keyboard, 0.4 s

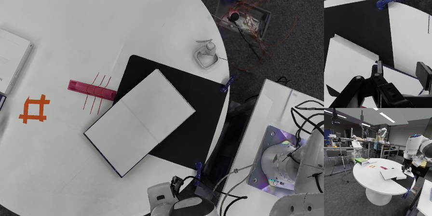R 45 1099 -135, 10 95 29, -45 30 -84, 49. Camera 1360, 1 99 11, 100 -1 0

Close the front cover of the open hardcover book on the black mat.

> a83 f59 s19 i12 e2 j2
